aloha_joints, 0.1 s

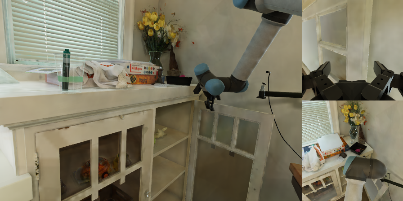R joints -233 -26 85 -173 -128 -38, 442 -615 283, -30 -63 -72, -27 -67 69, 85. Camera 389 492 466, 40 -90 -17, -91 -42 6
[-4.066, -0.453, 1.475, -3.016, -2.237, -0.668, 1.00]

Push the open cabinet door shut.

[-4.074, -0.447, 1.445, -2.972, -2.248, -0.636, 1.00]
